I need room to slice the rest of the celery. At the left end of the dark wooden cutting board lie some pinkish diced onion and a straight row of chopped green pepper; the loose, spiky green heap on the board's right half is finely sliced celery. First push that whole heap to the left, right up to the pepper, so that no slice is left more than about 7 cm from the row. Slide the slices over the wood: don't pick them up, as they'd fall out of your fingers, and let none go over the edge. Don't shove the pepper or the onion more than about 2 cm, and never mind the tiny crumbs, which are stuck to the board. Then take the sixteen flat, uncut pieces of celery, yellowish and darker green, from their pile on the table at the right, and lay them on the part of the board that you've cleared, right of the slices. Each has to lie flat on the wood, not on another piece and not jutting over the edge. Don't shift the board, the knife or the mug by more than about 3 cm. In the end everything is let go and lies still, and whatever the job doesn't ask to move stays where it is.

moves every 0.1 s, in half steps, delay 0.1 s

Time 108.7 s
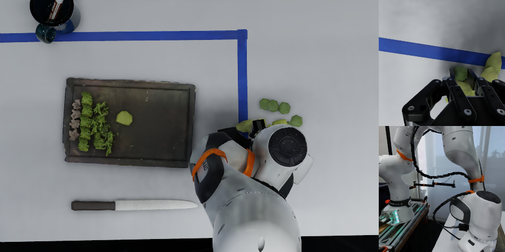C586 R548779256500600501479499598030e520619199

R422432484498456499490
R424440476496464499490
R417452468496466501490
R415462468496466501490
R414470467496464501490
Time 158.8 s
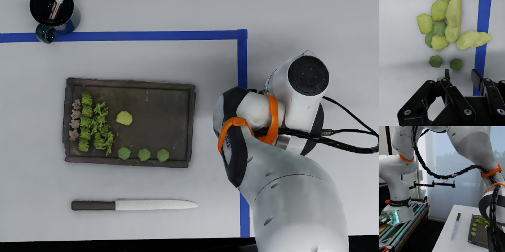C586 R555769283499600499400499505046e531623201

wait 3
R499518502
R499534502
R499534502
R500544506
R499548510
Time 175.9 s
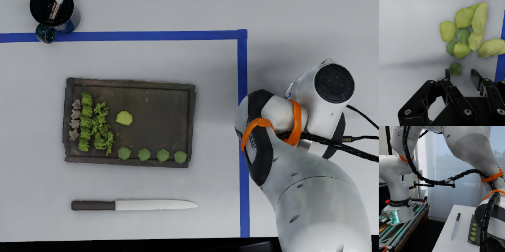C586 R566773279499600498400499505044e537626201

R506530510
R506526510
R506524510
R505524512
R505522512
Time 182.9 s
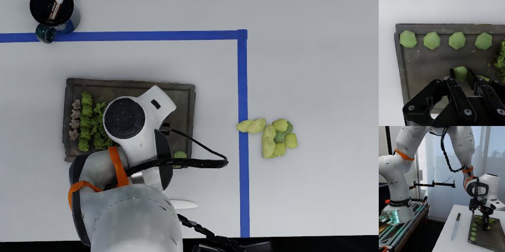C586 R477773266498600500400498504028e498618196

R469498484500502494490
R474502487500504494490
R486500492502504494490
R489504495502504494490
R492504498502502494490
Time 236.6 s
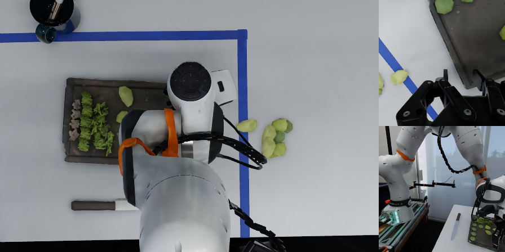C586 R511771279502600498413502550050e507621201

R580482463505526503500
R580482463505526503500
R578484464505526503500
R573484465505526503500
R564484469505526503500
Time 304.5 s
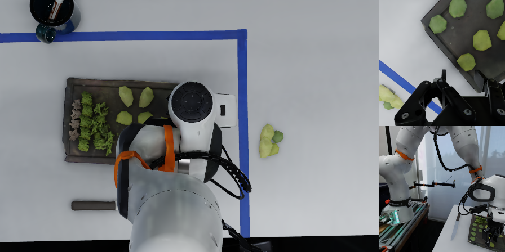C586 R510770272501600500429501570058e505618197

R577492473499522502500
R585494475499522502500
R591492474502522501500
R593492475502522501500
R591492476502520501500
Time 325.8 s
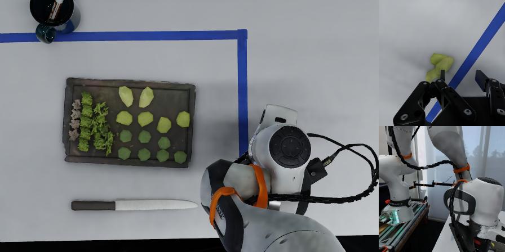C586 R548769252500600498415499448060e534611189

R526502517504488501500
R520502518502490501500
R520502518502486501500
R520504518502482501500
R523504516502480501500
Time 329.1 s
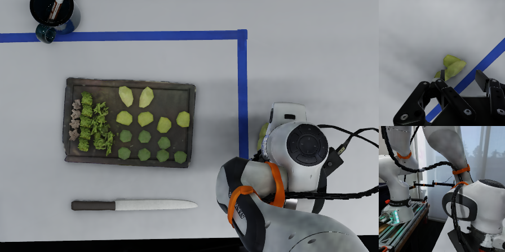C586 R553770254499600499423499436060e539613188

R502542492
R506546493500494500500
R508546494500494500500
R509540496500494500500
R508536500
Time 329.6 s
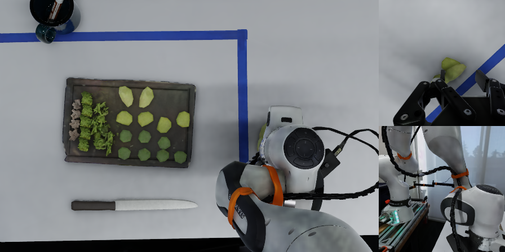C586 R553775253499600499424499435060e541616191

R508534502
R509534504
R509534504
R509534506
R509530506
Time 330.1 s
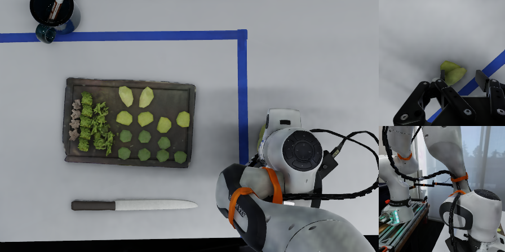C586 R553778252499600499424499434060e541618192

R509526506
R509520506
R509518504
R509516504
R509516504
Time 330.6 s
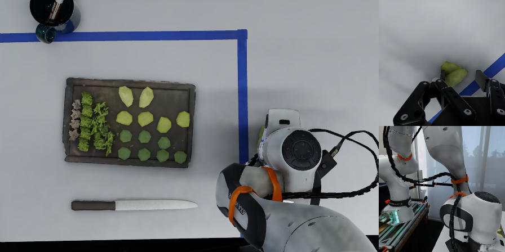C586 R553779253499600499425499434060e542619193

R507514504
R503512503
R501506502
hold
hold
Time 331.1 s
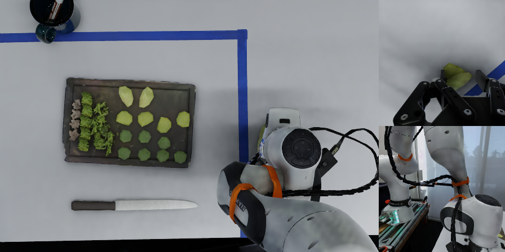C586 R554781253499600499426499433060e542620195

hold
R499500498500500500460
R499504498500500500460
R499506498500500500460
R497508495498500499460
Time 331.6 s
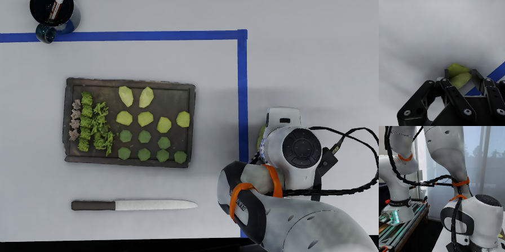C586 R555781254500600500426500433043e542621195

R496508493498500499460
R496510493498500499460
R496510493498500501460
R496508493
R496508493
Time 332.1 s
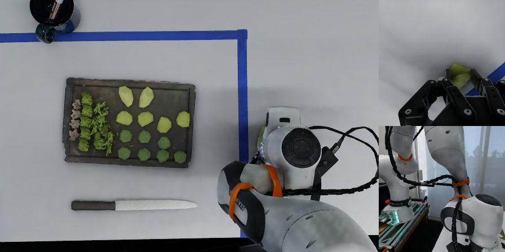C586 R555781254500600500426500433043e541620195

R496510493
R500500500500500500490
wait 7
R500490500
R500480500
R500462500
R500444500
R486432505500508500490
R470424505498516501490
R442434510498522501490
R418446514498526501490
R424460507497522503490
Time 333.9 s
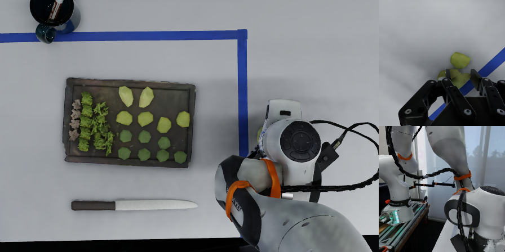C586 R552774258501600501423502436043e538617193

R417470507497522503490
R419476510496522501490
R420478514496522501490
R414478521496524501490
R414478527498524501490
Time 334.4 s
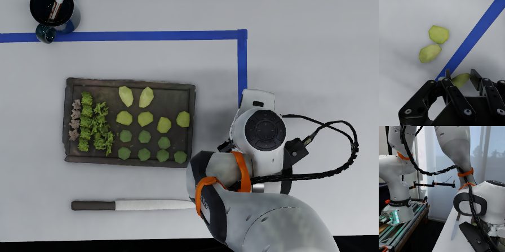C586 R536772263500600501417501444043e531616194

R422480529498524499490
R422484531496524499490
R420488531496524499490
R422494531496524501490
R419498535496524501490
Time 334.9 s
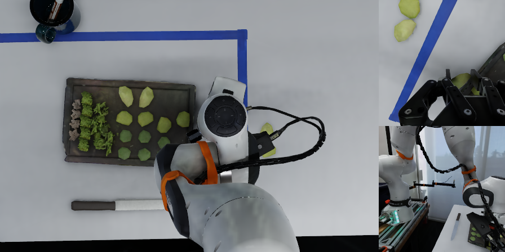C586 R520770269500600501412501453043e522616196

R421502535496524501490
R422504536496524501490
R420506537496526501490
R425508534496526499490
R439506529496524499490
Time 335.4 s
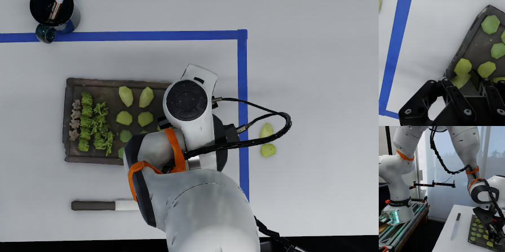C586 R504771275500600501407500463043e514619200

R448508526496524499490
R458506520496524501490
R466506518496522501490
R479502511496518501490
R483504508496520501490
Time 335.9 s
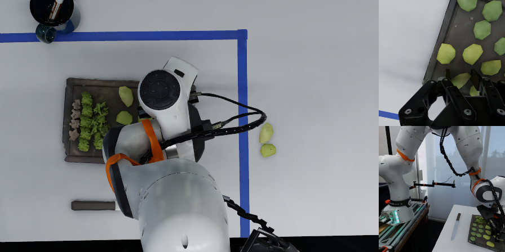C586 R494773280500600501404500473043e509623202

R486506507496522501490
R486506505496522501490
R486508505496516499490
R487510503496512499490
R491510502496510501490
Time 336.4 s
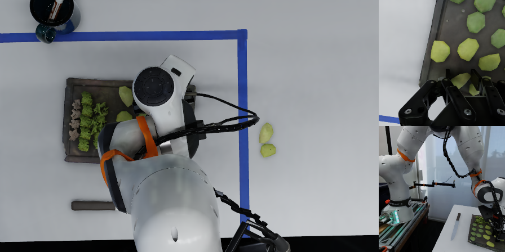C586 R492776281500600501402500480043e507625204

R494508500498508501490
R498504499498508501490
R498502499498508501490
R498498501498508501490
R498498501498508501490
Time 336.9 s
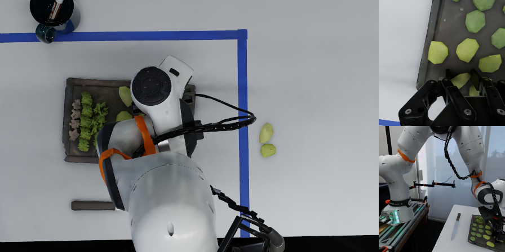C586 R491778281500600501402501481042e506626205

R498498501498508501490
R498498499498508501490
hold
hold
hold
R501500496498500499466
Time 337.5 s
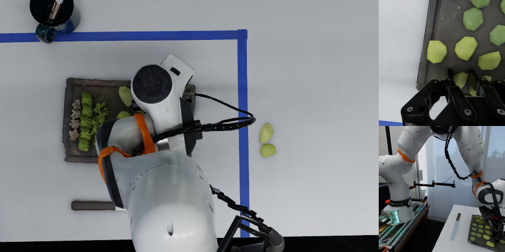C586 R491777282500600500401500484030e506627205

R499500496500500500475
R499500496500498500478
R499500496500498500478
R499500496500498500478
R499500496
R499500496
R499500496
R499500496
R499500496
R499500496
R499500496
R499500496
R499488496500500500526
R499476496500500500526
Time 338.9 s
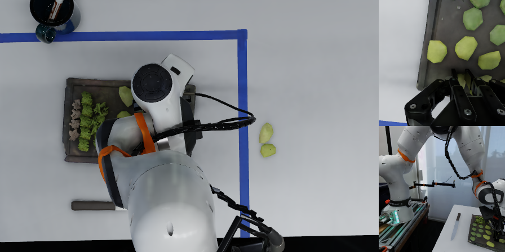C586 R491777282500600500401500485022e506626205

R499464496500500500526
R501452496500500500518
R504442499500500500509
R506436500
R504446499
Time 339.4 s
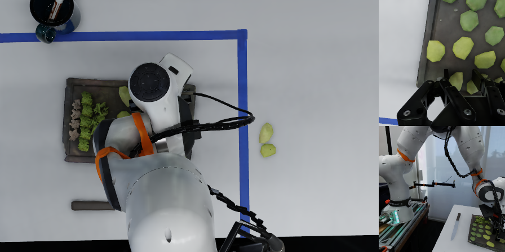C586 R490774281500600499401500484048e506625203

R505458497
R505472497
R503480497
R504482499
R504480501
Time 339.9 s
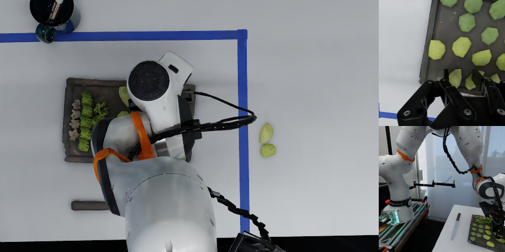C586 R491770281500600499401500484048e506622201

R503482503
R504484501
R502492499
hold
hold
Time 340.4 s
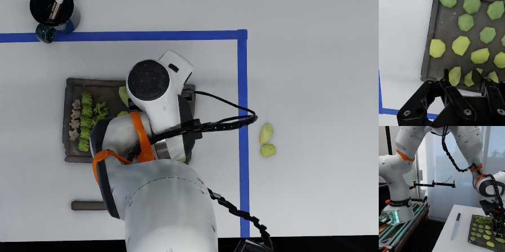C586 R491768281500600500401500484048e506620200

hold
hold
R497502503
R497502503
R499502504
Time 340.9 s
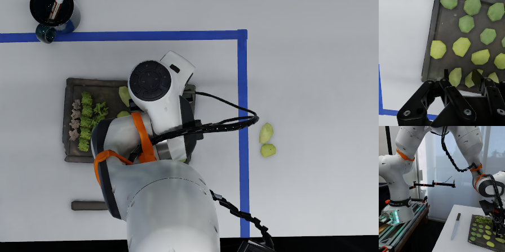C586 R491768281500600499401500484048e507620200

R499502504
R499502504
R499502504
R499502504
R499502504
R499502504
R499502504
R499502504
R499502504
R512502501500506500500
R526502496500514500500
R554504489500520500500
R579504481501522498500
R570502479501518498500
R575500474502518499500
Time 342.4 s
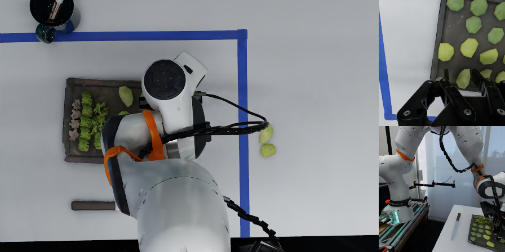C586 R498769280499600499400499492048e509620200

R577496468502518499500
R579492467502516499500
R588488463502516499500
R593486462502516499500
R588486463502514499500
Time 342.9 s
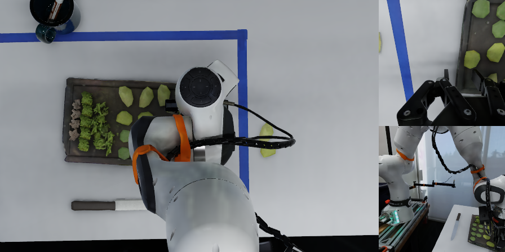C586 R514770277499600499400499503048e515619200

R589486461503514497500
R589486461503514497500
R582486464501514498500
R584486462501514498500
R588486463502516499500
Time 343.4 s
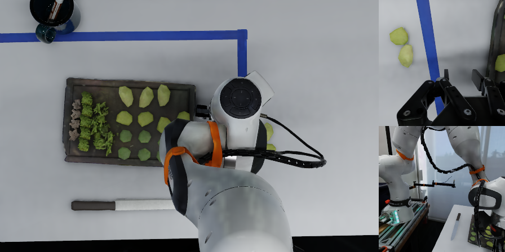C586 R529770273499600499401499512048e521618198

R586486465502514499500
R581488465502514499500
R571488467502514499500
R559488472502514499500
R542488476502510499500
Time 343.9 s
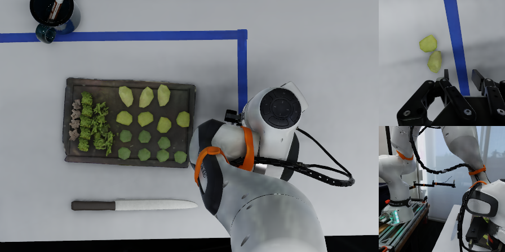C586 R544770269499600499402499521048e527617197

R535486478501510498500
R530486481501510498500
R528486480501510496500
R525488482501508498500
R522488481501508498500
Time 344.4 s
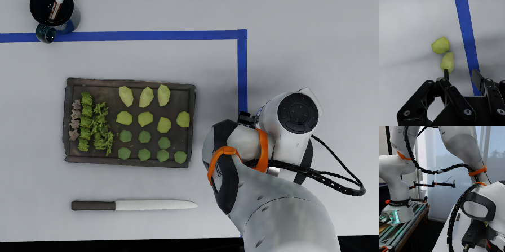C586 R551770267499600499404499527048e529617196

R522488481501512498500
R522488481501516498500
R519488482501516498500
R512488485501514498500
R508488486501510498500
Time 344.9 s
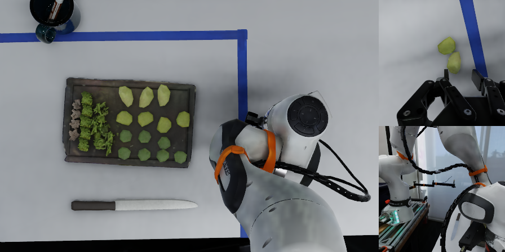C586 R554770266499600499405499532048e530617196

R504488486501506498500
R504488486501506496500
R502488486501506496500
R502488486
R501490488
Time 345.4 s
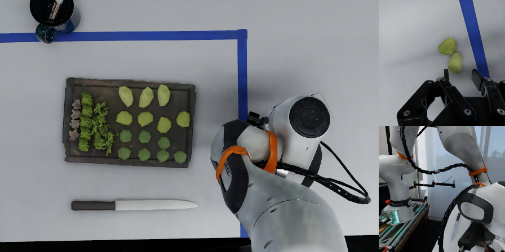C586 R555770266499600499406499535048e530617196

R500490492
R499494498
hold
hold
R502504501
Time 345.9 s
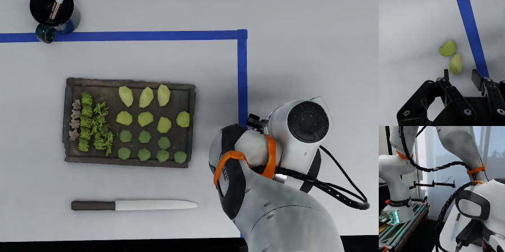C586 R554768264500600500407500537048e529615194

R504504501
R504504501
R503504503
R501504502
R501504502
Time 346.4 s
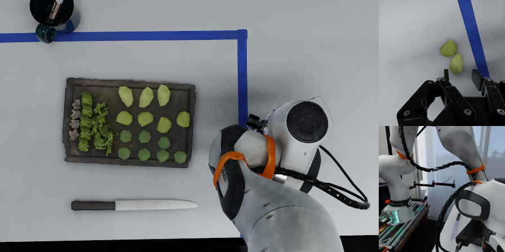C586 R555769264500600500407500536048e529615195

R501504502
R501504502
R501504502
R501504502
R501504502
R501504502
R501502502
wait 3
R501518502
R499534502
R499534502
R498538501
R497534503
R497532505
R495526505
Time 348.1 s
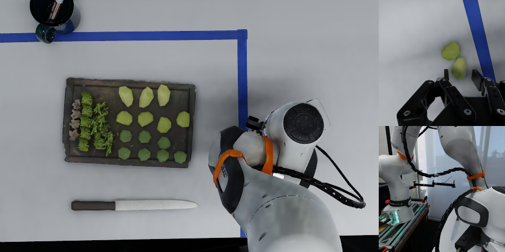C586 R555775264501600499407501536048e530619198

R494522507
R495520505
R495518505
R493518504
R493516504
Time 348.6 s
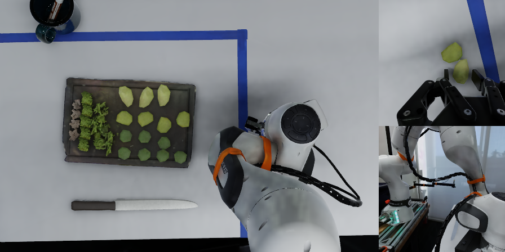C586 R556779264501600499407502536048e530622200

R493512504
R493508504
R495504505
R495502505
R493500504
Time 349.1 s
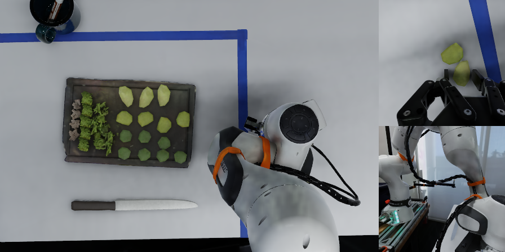C586 R555781264501600499407501536048e531623201

R493500502
R496500501
hold
hold
hold
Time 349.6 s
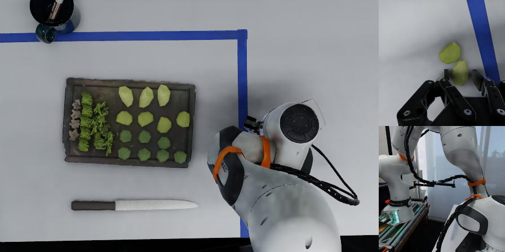C586 R555781264501600500407501536048e531623201

R498500499499500502460
R500504500499498502460
R500508500500498500460
R501508498500498500465
R501508496500498500471
